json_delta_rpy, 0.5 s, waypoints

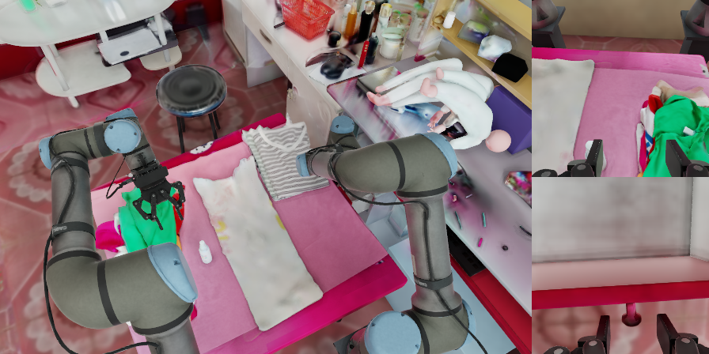R 611 -539 143, -7 5 -100, -100 0 7, 42. L 518 65 460, -71 -6 -71, -8 100 0, 55. Camera -106 75 1469, 52 -25 -81, -44 -90 0

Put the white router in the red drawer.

{"right": {"position": {"x": 11.9, "y": -47.2, "z": 51.4}, "rotation": {"roll": -23.1, "pitch": -5.2, "yaw": -3.3}, "grip": 1.00}, "left": {"position": {"x": -0.1, "y": -0.1, "z": -0.1}, "rotation": {"roll": 0.0, "pitch": 0.0, "yaw": -0.1}}}
